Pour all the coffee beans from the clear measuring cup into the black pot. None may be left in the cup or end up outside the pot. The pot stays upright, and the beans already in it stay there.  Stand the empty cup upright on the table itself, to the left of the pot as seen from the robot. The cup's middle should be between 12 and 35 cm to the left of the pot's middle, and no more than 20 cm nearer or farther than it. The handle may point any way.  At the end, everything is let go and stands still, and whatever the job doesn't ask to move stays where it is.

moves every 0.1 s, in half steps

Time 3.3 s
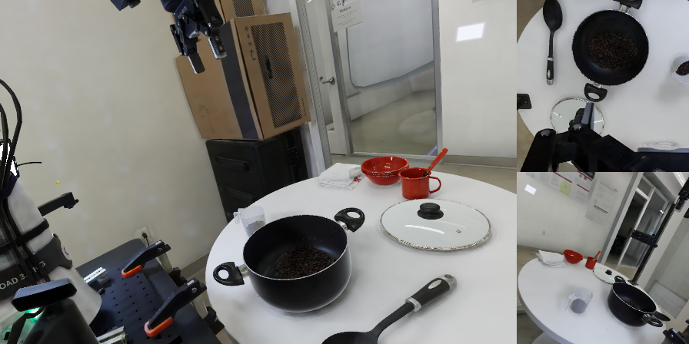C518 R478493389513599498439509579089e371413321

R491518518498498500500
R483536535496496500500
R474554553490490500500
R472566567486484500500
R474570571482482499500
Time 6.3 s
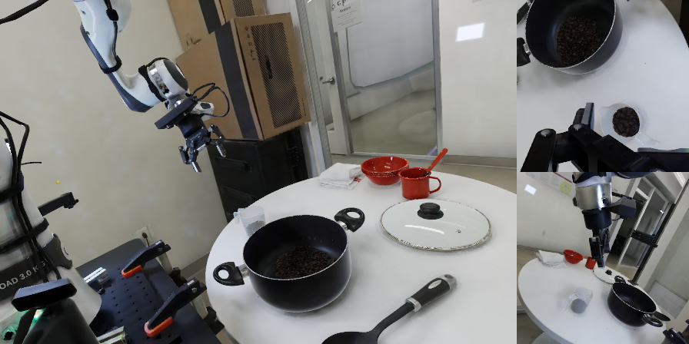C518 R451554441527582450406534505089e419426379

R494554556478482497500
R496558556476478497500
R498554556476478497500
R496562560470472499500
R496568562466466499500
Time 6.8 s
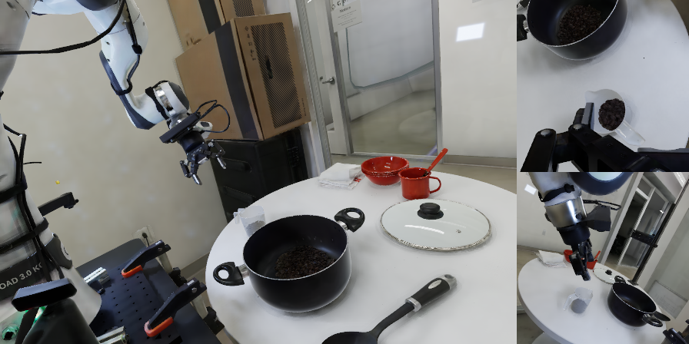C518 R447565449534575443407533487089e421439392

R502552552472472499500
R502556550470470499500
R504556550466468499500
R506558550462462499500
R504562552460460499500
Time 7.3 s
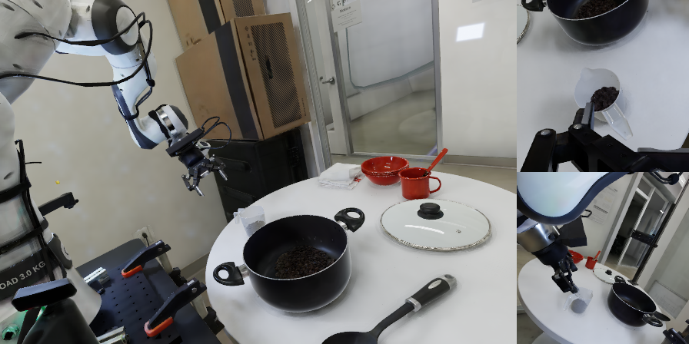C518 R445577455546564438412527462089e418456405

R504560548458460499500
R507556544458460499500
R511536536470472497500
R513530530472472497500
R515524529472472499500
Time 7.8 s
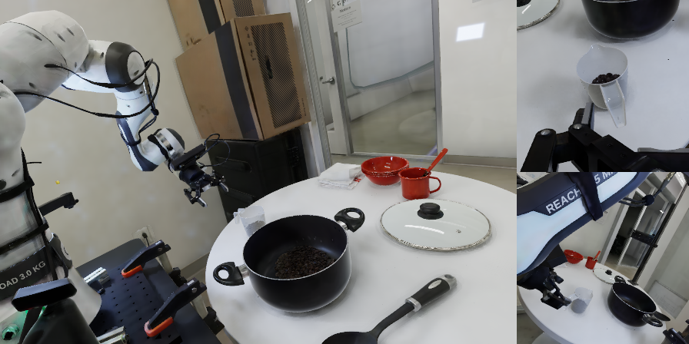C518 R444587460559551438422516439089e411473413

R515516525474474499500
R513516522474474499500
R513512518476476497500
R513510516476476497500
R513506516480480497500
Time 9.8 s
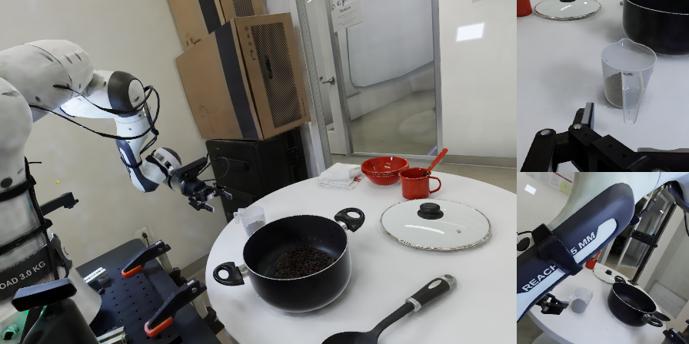C518 R447594463574537443439500421089e404486416

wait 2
R514506488
R529514477
R541522465500502502500
R545530459
R535528467
R531526471504502504500
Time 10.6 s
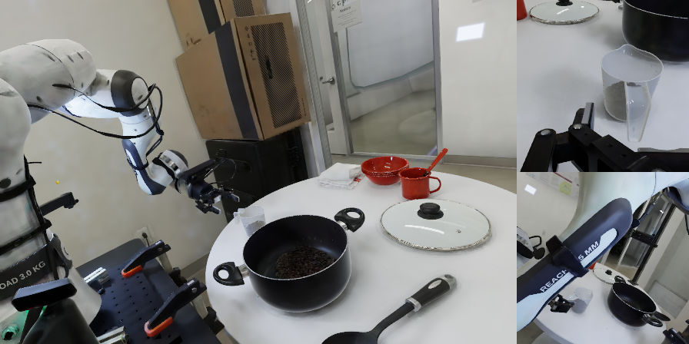C518 R454596458573535441438499422089e407486415

R523522475506500504500
R521522479506500504500
R515520480506500502500
R515516482506500502500
R513516482508500502500
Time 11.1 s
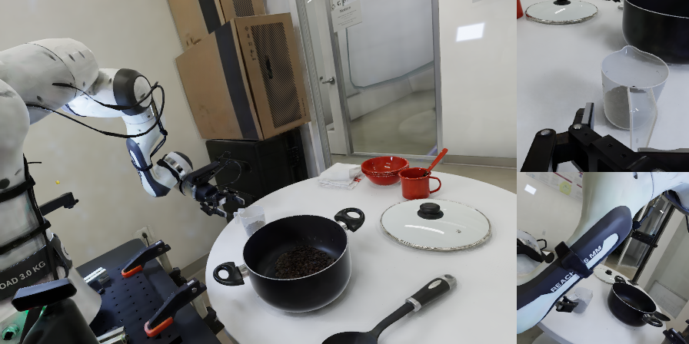C518 R457598455573534441438498422089e409486415

R513516482508500502500
R513518480508500502500
R513516482508500502500
R509512484508500502500
R504510488508500502500
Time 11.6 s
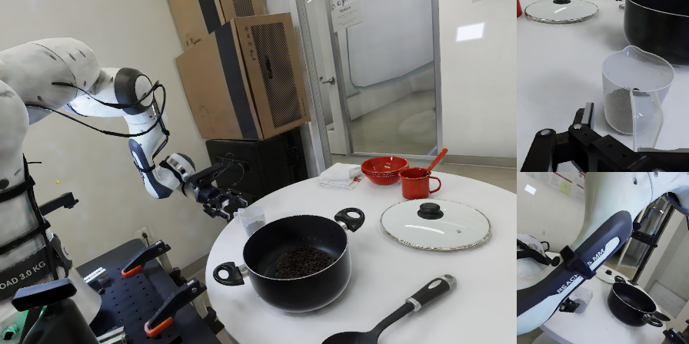C518 R460600454573534441438497422089e410486415

R500508490508500502500
R498508492508500502500
R498506492508500502500
R498506492508500502500
R498504492508500502500
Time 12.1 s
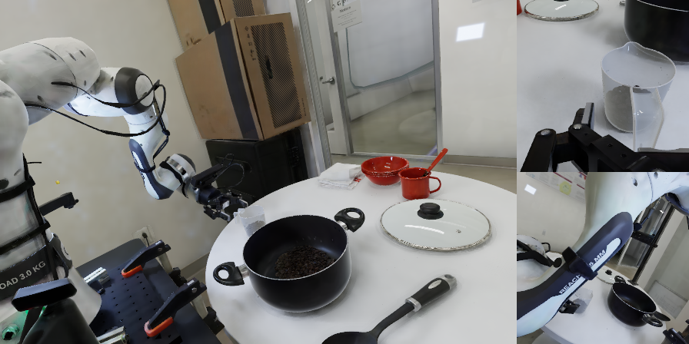C518 R460601453573536442438499422089e411486415

R498498492
R498494496
R498494498
R496496500
hold
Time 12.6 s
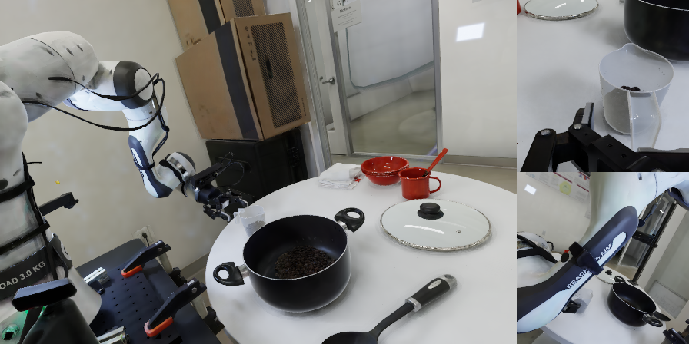C518 R460600452573537443438500421089e412483414

R498504500
R500504500
R502504502
R502504502
R500504502
R500504502
R500504502
hold
R500504502498502500460
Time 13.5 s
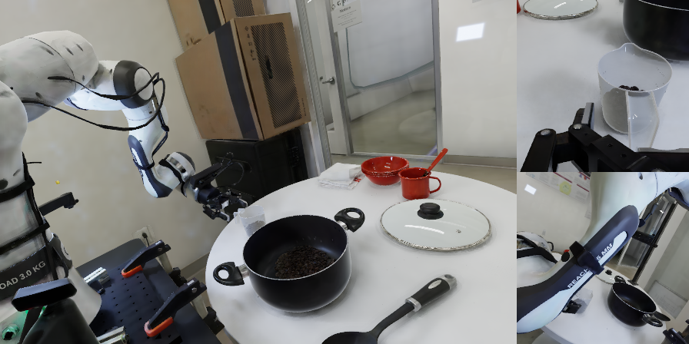C518 R460600452573538443438500421087e412483414

R500504502498502500460
R500504502498502500460
R500502502498500500460
R500502500498500500460
R500500500498500500460
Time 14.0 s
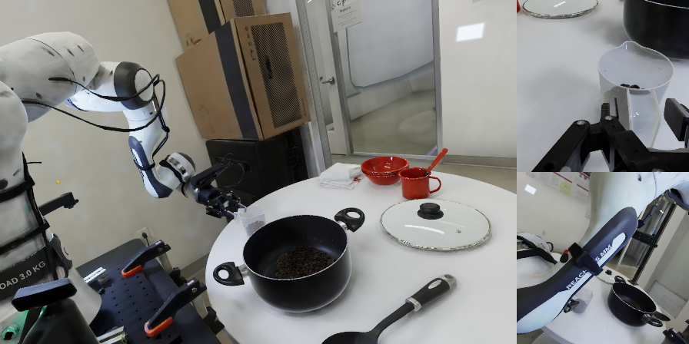C518 R460601452573538443438500422045e412483414

R500498500498500500460
R500496500498500500460
R500496500498500500469
R500496500498500500474
R500496500498500500474
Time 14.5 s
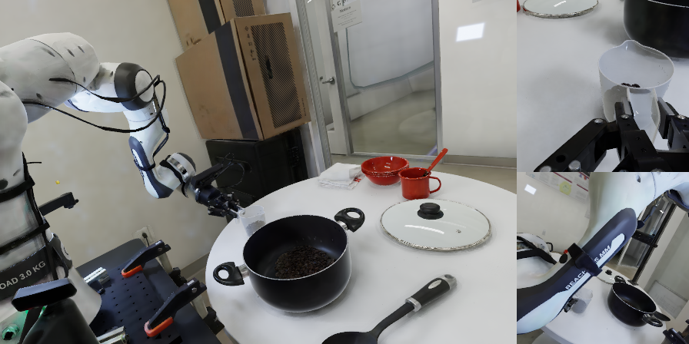C518 R460601453573538442438500422026e412484414

R498496498498500500474
R498496498
R498496498
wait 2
R500476500
R500454500
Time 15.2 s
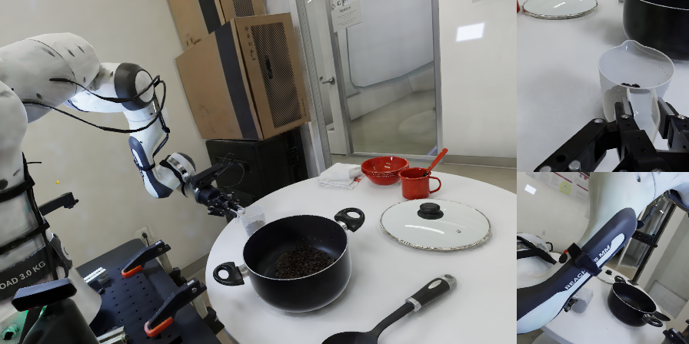C518 R460600452573537442438499422026e412483414

R500420500
R498392500
R496390494
R494400486
R495432480
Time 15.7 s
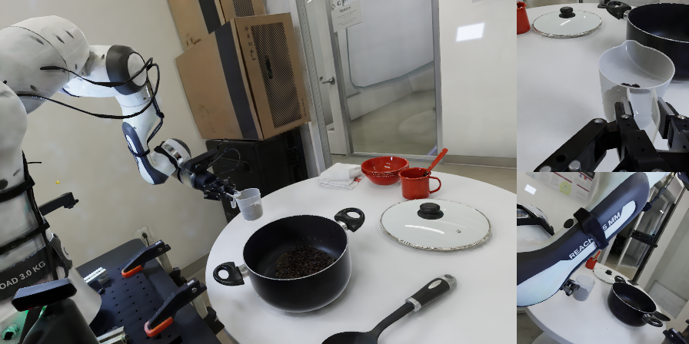C518 R460586456573536442438500421026e411474413

R497460476
R499482474
R499492476
R499494480
R498494486
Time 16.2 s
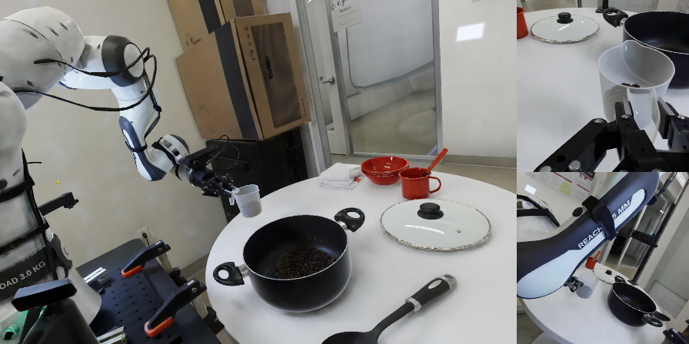C518 R460583453573536442438499422026e412470412

R496494492
R498498498
hold
R500504502
R500506502
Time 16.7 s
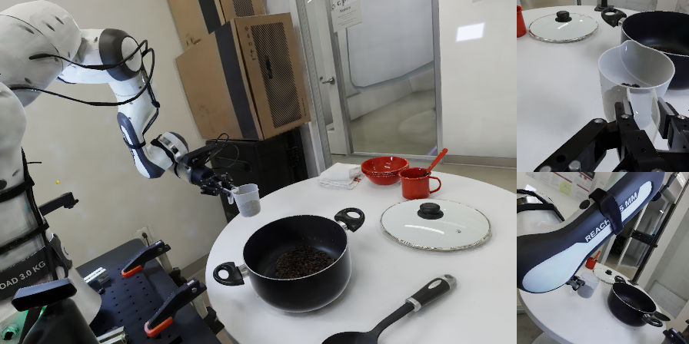C518 R460581452573537442438498421026e412467411

R500506502
R500504502
hold
hold
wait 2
R506482492506504494490
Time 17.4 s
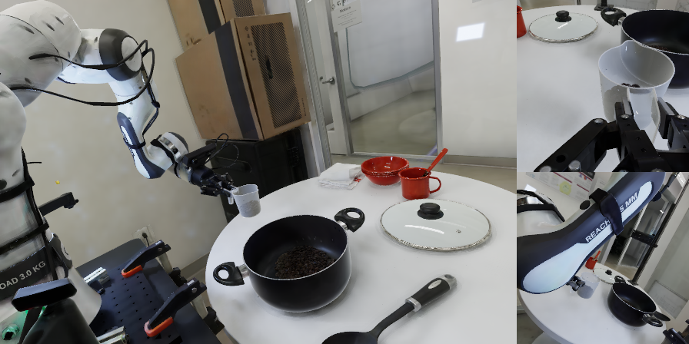C518 R460582452573537442438500422026e412466411

R513460480512506488490
R527446459519508485490
R538436437525508481490
R542436427525506481490
R549446418529504479490
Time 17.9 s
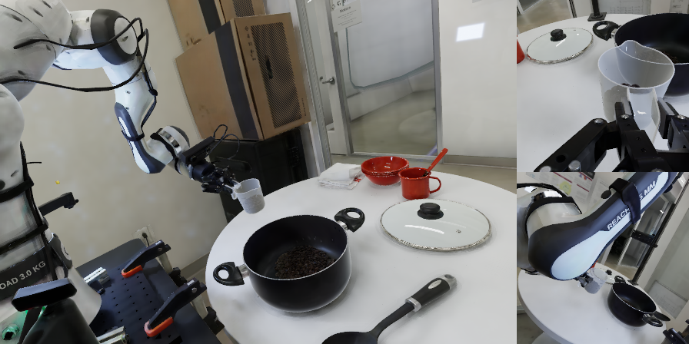C518 R464575445572538442433516427026e414458407

R551454414531502477490
R547462421527498479490
R549468420531496477490
R549470420533494475490
R540474435529494479490
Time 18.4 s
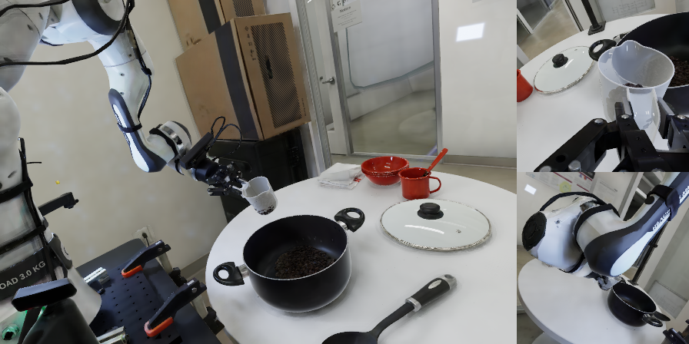C518 R473572431575538446435539435026e416446400

R540474433533494479490
R544476433537492477490
R548476430543490475490
R548478428545490475490
R544478431549490476490
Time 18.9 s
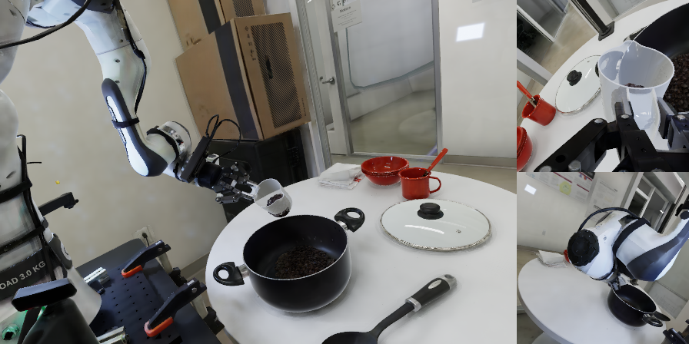C518 R481571418582537457443563447026e417439394

R540478437549490478490
R536478445551490480490
R534480451551490482490
R531480457553490484490
R531480461553492484490
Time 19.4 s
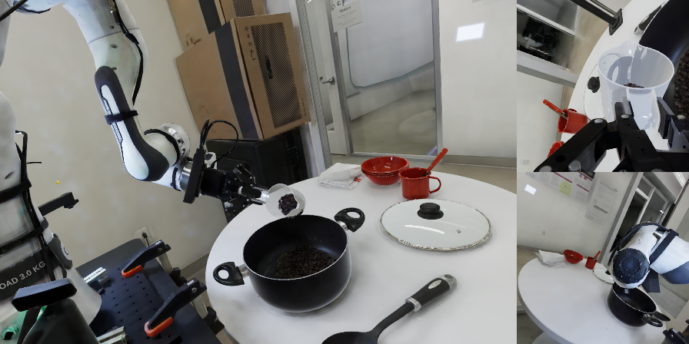C518 R487571406588538471454584469026e418433388

R529480465552494486490
R525480471550496488490
R519482483536496491490
R518482489534498493490
R518482495532498493490
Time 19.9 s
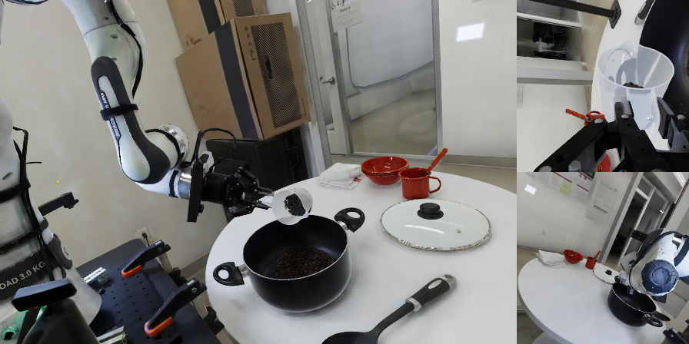C518 R490571400590538480460592494026e420430384

R520482497530500495490
R518484497522498495490
R518484499524500495490
R518484499526502495490
R518484497528502495490
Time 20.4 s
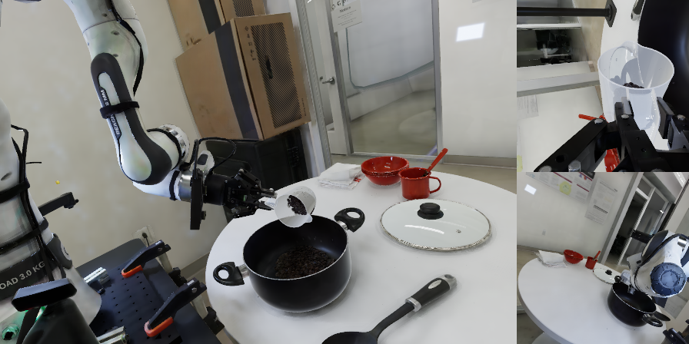C518 R492570397591538483464592512026e421429383

R518484499522500495490
R516484503530504495490
R512484508540510493490
R512484512550514492490
R510484514556516490490
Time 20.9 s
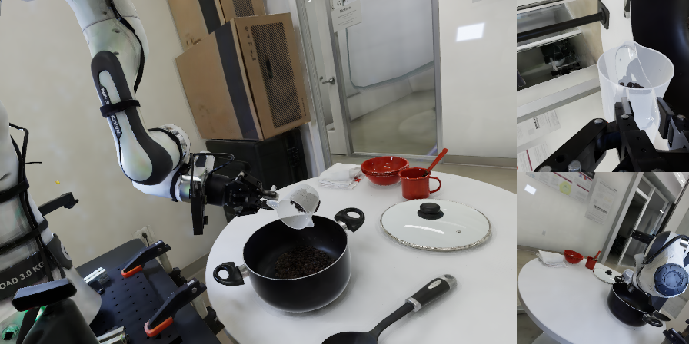C518 R493570395591538484470588537026e422429382

R508486514558518490490
R508486514560518488490
R510484514558518488490
R510484514556516488490
R512482514550514488490
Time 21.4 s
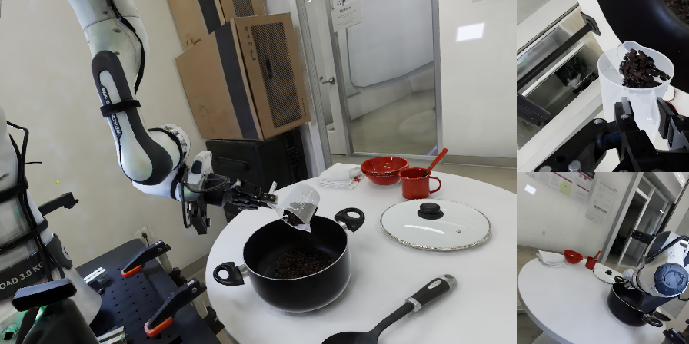C518 R493571395590540484483568571026e422429381

R512482514544512489490
R512480514528506491490
R512480514514500492490
R512480514506496494490
R512480514502494494490
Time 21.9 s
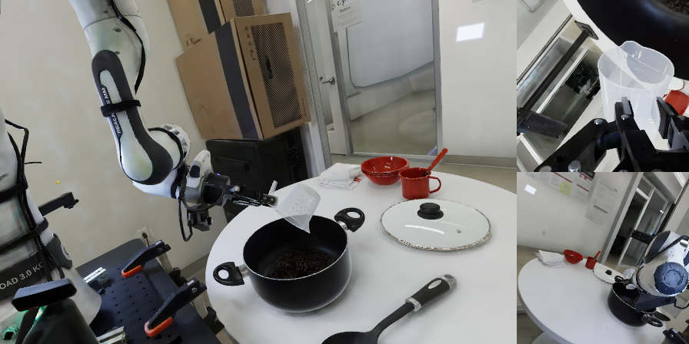C518 R493571395590540484490557582026e423429381

R512480514500492494490
R512480514498492494490
R510484510498494496490
R504488504
R502494502
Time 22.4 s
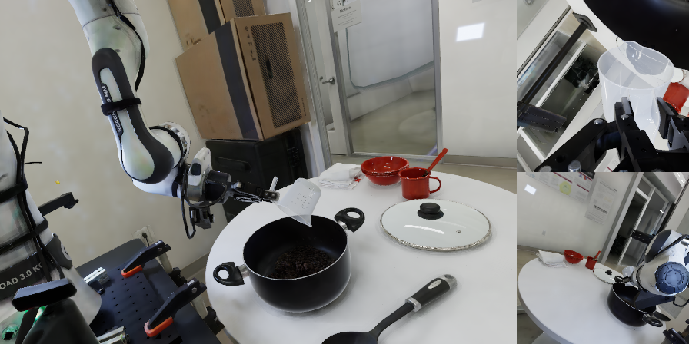C518 R494569397591538486489556582026e423428380

hold
hold
hold
hold
R500500500480492503490
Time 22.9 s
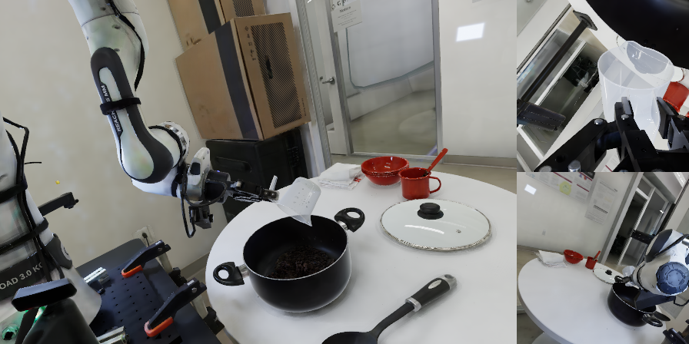C518 R494568397592538487488558581026e423428379

R500500500462486505490
R500500500436474510490
R500500500414466513490
R500500500401460515490
R500502500395458517490
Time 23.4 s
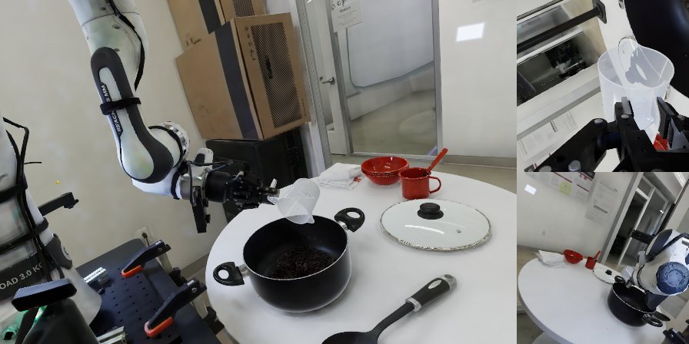C518 R494568397592537486471586542026e423428380

R500502500401460515490
R498502502409464515490
R492502514426470514490
R485500524436474512490
R470494547446480512490
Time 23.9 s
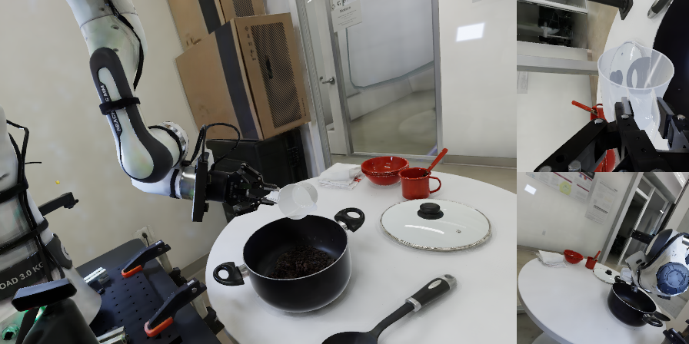C518 R494567398592536487462591485026e421428380

R460490565452484510490
R464490565466488509490
R460490573468490509490
R458490575468490509490
R460492571470492509490
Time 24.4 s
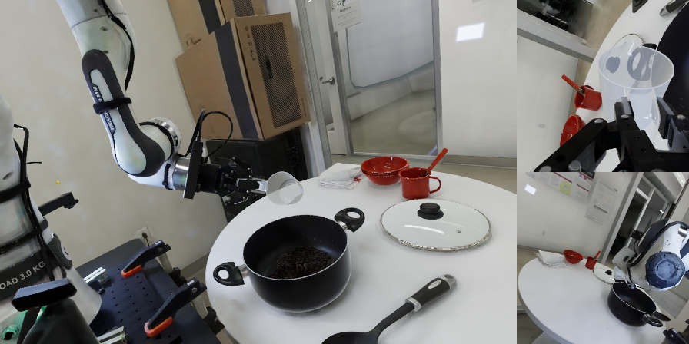C518 R487564410592536488462582458026e416427381

R457492579468492507490
R455492583466492507490
R457494577470492505490
R455502581468492505490
R455512581466490505490
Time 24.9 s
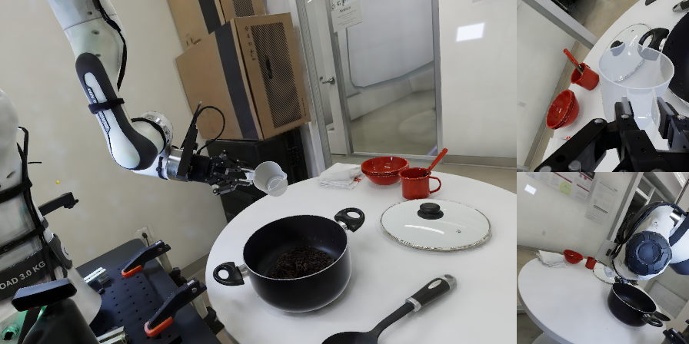C518 R479561424592538488464570438026e412427383

R458520575468492505490
R460544573466492505490
R462566571464492505490
R466572561466494503490
R472592551462492503490
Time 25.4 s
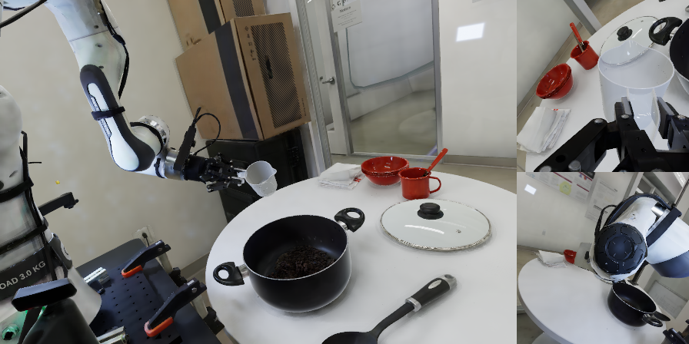C518 R473565436592538489469553421026e411432390

R475604543458490505490
R481590531468494503490
R485592524466494503490
R487592522460492505490
R487594518454488505490
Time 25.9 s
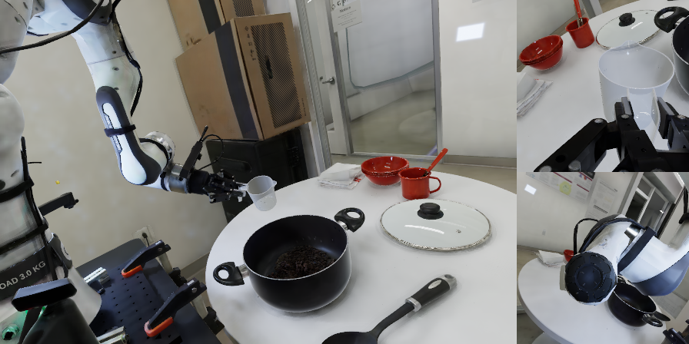C518 R470578440592538489476531408026e412443399

R489594516452486504490
R490590512454486505490
R492586512456486503490
R494576512466490501490
R496568512476494499490
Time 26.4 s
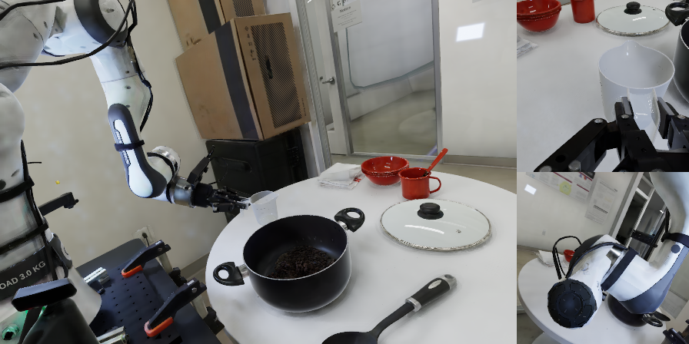C518 R469589441591539487485504401026e414452404

R498554510486498498490
R498548508494500498490
R498544506
R498542506
R498542504
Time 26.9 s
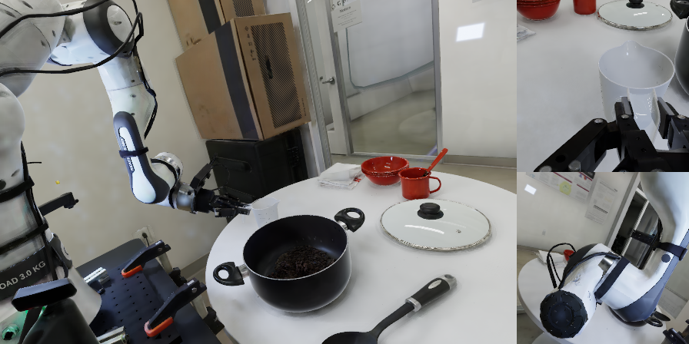C518 R469594442591539487486499401026e414457407

R498542504
R498540504
R498538506
R498536506
R498530506
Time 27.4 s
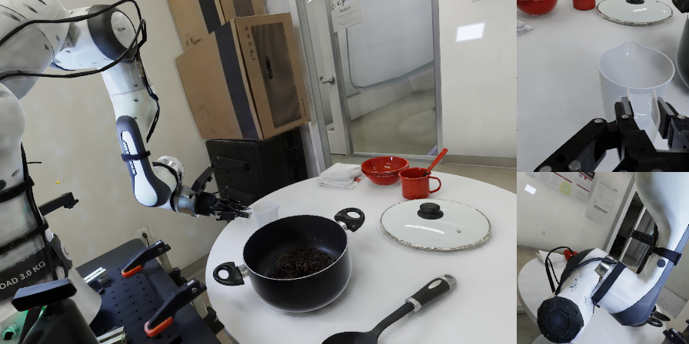C518 R469597442591539486486498401026e414459408

R498528504
R498524504
R498522504
R498522504
R498522504
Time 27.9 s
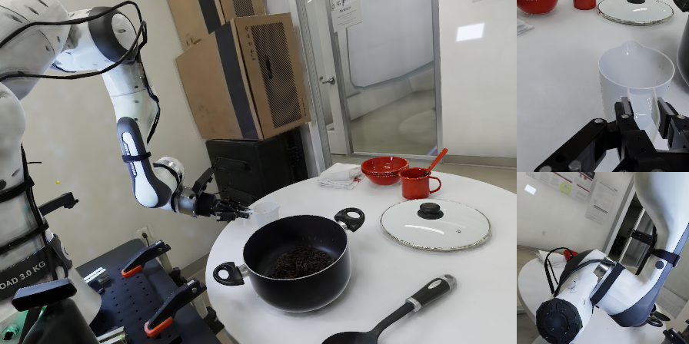C518 R469598442591539486486498401026e414460408

R498522502
R498518500
R498510498
hold
R500496498
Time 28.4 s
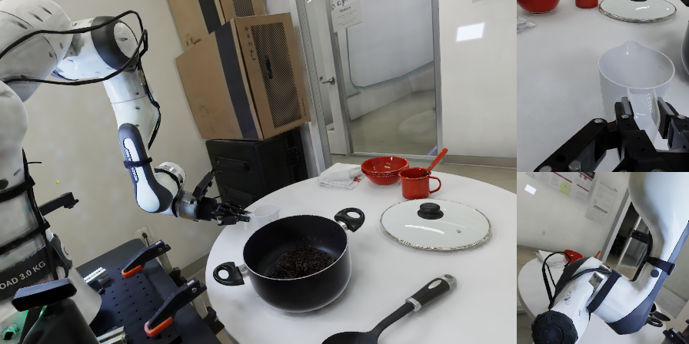C518 R469601443592537487486500401026e412464410

R500494498
R500494496
R498496496
R498496496
R500496498
R500496498
R500496498
R500496498
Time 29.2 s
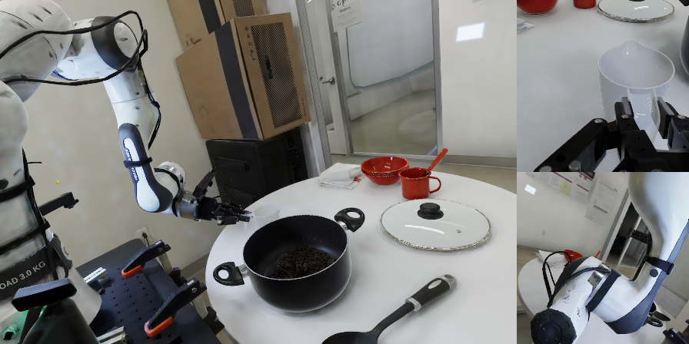C518 R469601443592537486485500401026e412464410

R500496498500500500540
R500496498500500500540
R500496498500500500540
R498496498500500500540
R498498496498500500540
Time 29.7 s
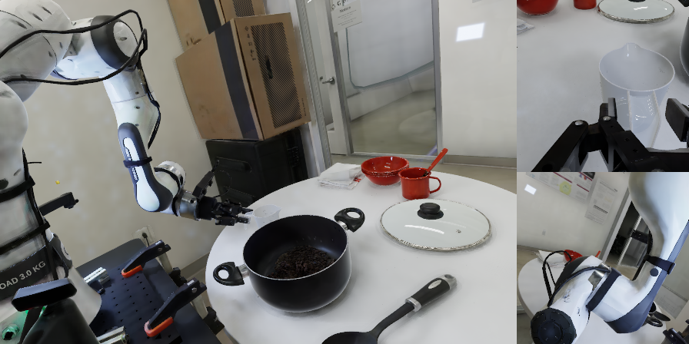C518 R469601443592537486485500401056e412463410

R498498496498500500537
R498500498500500500528
R500500500500500500520
R500500500500500500512
hold
